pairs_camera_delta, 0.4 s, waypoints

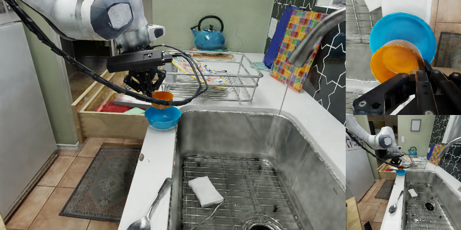R -68 -54 722, 17 78 60, -98 11 15, 4. Camera 394, 2 -88 -48

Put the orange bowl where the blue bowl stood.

position x=-8 y=+77 z=-128 rotation rx=+0.7 ry=-0.9 rz=-0.4 grip=-4
